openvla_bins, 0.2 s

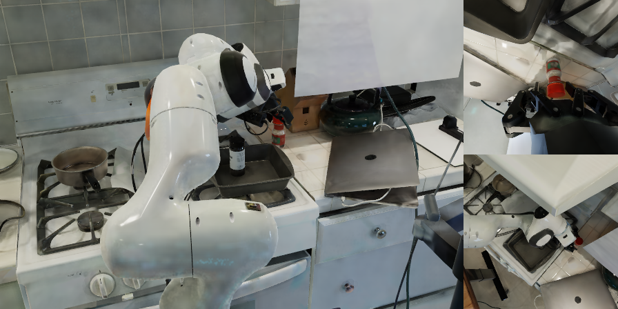R 153 -101 1558, 44 51 74, -69 -33 64, 68. Camera 748, 0 -88 -48

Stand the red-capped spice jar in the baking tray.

128 127 127 128 129 128 82
